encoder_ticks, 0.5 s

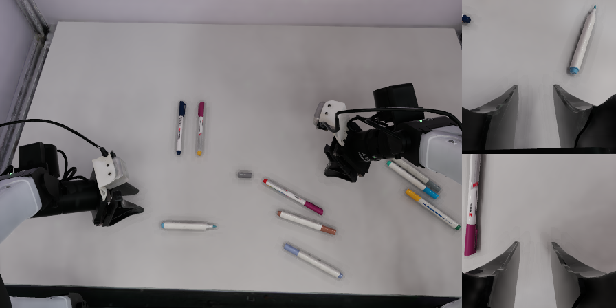R joints 12 98 57 -24 -34 -48, 336 -159 58, 23 62 -75, 93 -37 -2, 31. L joints 16 84 34 -32 61 78, 248 240 55, 31 -83 -47, -93 -37 4, 34. Camera -21 40 780, 46 1 -89, 3 -100 0
2181,3162,2701,1773,1661,1505,31,2225,3003,2439,1683,2739,2932,34

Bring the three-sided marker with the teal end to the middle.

2062,3132,2732,1610,1775,1450,32,2318,3026,2483,1692,2750,2917,33
